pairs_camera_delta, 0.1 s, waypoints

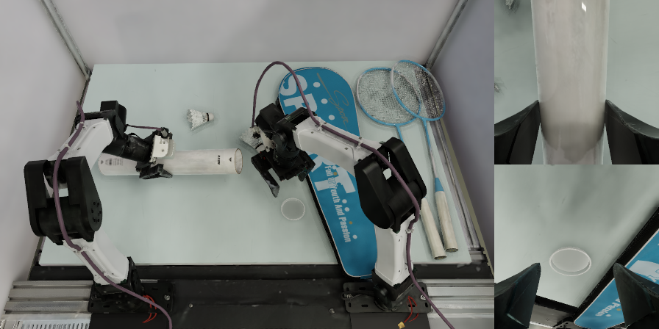R 105 51 997, -6 43 90, 84 -47 28, 80. L -202 -5 994, 78 23 58, -7 95 -29, 63. Camera 947, -2 -51 -86

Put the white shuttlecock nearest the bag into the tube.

R: position x=-10 y=-69 z=+12 rotation rx=+3.9 ry=-1.9 rz=+1.8 grip=+1 | L: rotation rx=+0.0 ry=+0.1 rz=+0.2 grip=-15
